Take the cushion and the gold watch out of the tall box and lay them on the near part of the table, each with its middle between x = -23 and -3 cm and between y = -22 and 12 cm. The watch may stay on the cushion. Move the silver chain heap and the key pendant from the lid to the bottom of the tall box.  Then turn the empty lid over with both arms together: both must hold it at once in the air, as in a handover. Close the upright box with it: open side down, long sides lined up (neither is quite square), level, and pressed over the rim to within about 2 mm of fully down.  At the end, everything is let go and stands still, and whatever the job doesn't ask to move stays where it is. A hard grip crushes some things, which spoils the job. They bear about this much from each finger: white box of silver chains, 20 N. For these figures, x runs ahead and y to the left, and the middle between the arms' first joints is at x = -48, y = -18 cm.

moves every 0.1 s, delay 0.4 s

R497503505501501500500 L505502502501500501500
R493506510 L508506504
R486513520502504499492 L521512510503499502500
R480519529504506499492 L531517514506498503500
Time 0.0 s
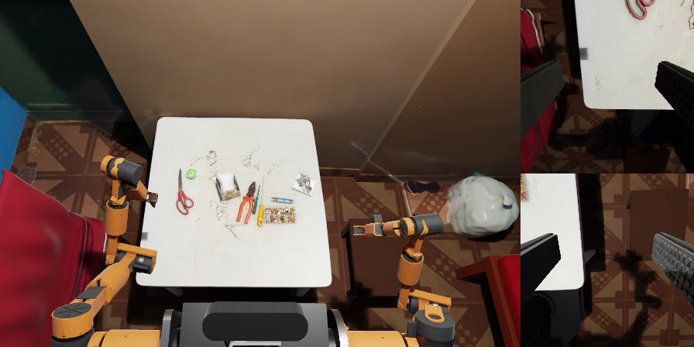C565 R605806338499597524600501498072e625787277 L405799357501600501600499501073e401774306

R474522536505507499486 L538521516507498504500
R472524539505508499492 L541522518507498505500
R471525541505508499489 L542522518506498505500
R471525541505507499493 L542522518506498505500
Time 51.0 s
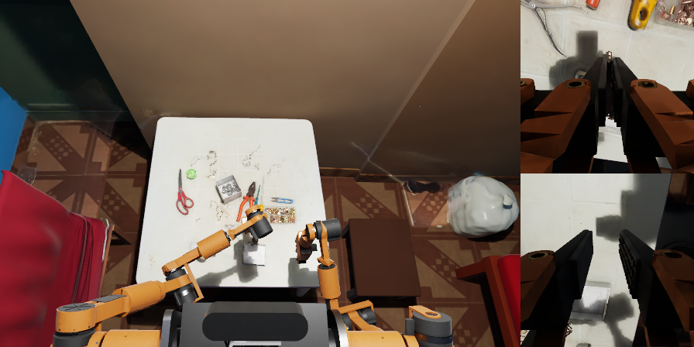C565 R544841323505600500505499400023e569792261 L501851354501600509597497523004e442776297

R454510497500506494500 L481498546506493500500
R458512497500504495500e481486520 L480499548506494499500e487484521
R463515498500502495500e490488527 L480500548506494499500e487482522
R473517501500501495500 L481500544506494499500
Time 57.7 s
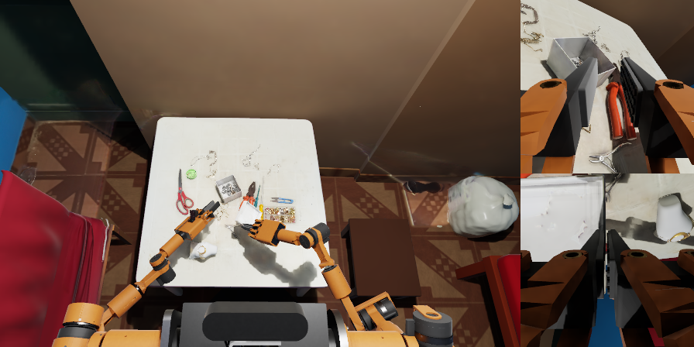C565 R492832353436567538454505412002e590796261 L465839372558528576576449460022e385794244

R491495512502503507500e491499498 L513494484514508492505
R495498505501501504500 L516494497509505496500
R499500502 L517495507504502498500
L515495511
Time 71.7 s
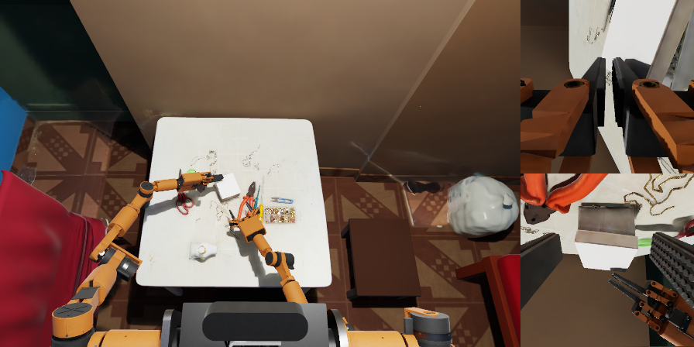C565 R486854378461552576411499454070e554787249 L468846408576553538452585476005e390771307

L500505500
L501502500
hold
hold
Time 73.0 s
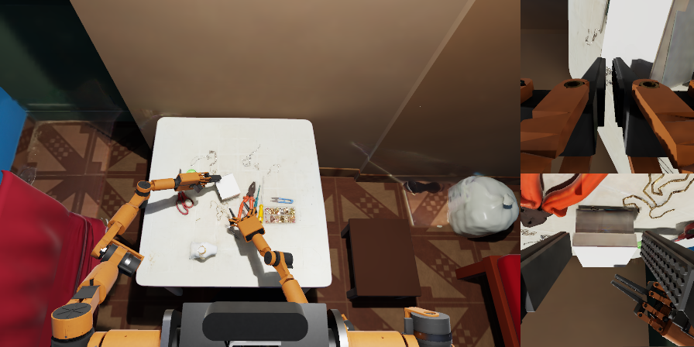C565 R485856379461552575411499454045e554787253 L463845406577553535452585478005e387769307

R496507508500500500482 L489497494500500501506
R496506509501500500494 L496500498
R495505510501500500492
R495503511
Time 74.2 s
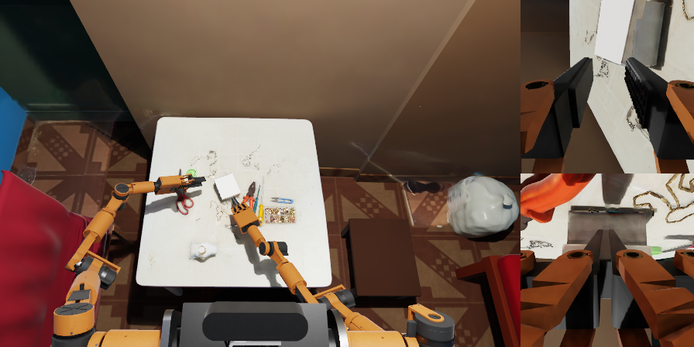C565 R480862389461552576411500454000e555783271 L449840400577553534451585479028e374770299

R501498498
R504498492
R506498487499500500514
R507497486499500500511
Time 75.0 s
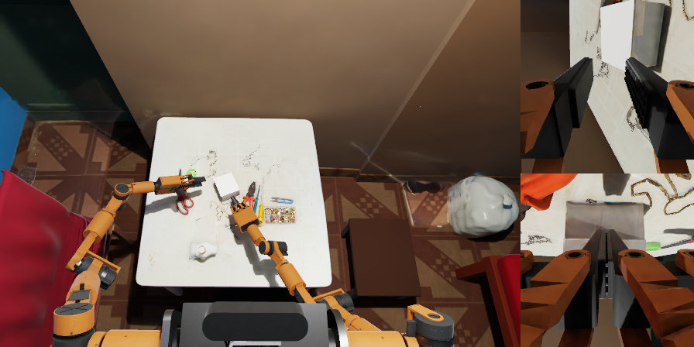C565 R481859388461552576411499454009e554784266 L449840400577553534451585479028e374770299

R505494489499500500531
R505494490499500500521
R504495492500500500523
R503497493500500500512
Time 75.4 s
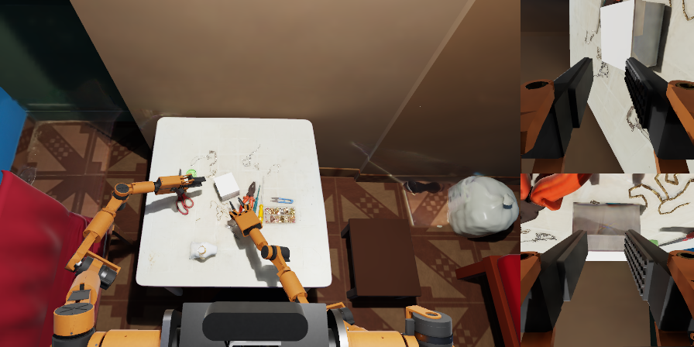C565 R483856383461552576411499455042e553786258 L449840400577553534451585479028e374770299

R501498497500500500508
hold
hold
hold
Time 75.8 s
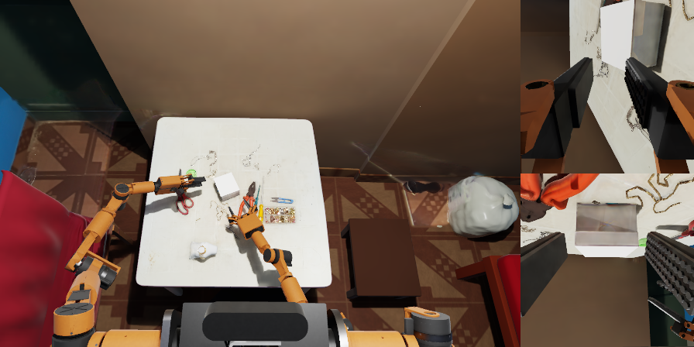C565 R485854380461552576411499454069e553786253 L449840400577553534451585479028e374770299

hold
hold
hold
hold
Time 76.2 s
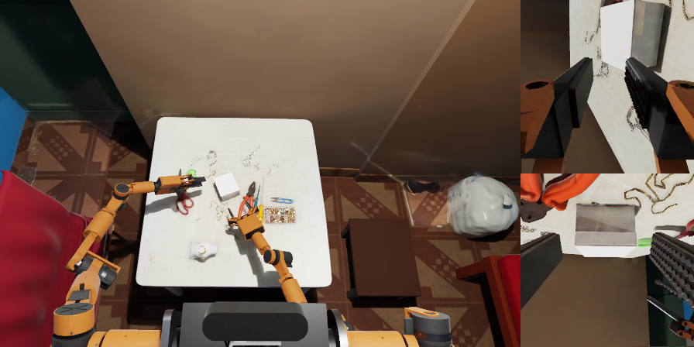C565 R485854380461552576411499454070e553786251 L449840400577553534451585479028e374770299

hold
hold
hold
hold
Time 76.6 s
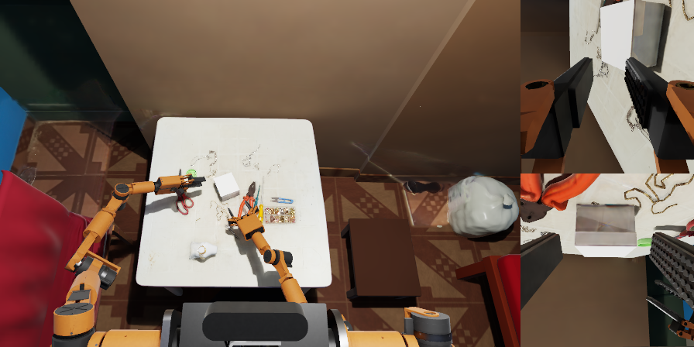C565 R485854380461552576411499454070e553786251 L449840400577553534451585479028e374770299

hold
hold
hold
hold
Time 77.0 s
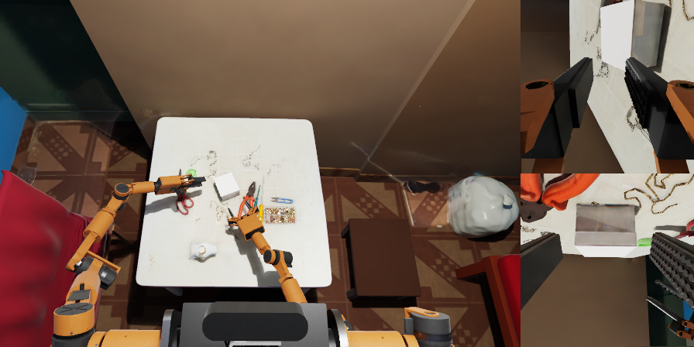C565 R485854380461552576411499454070e553786251 L449840400577553534451585479028e374770299

done
